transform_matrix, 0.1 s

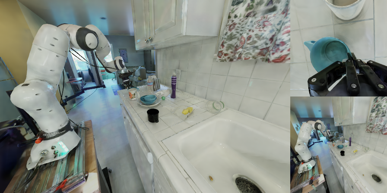R 562 341 277, 16 -17 -97, -96 21 -19, 4. Camera 215 -601 585, 46 80 -38, 85 -52 -7
matrix: -0.239 -0.959 0.155 0.562 -0.963 0.213 -0.166 0.341 0.126 -0.189 -0.974 0.277; gripper: 0.004

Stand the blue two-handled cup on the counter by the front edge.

matrix: -0.250 -0.950 0.185 0.563 -0.958 0.216 -0.187 0.336 0.138 -0.224 -0.965 0.269; gripper: 0.000
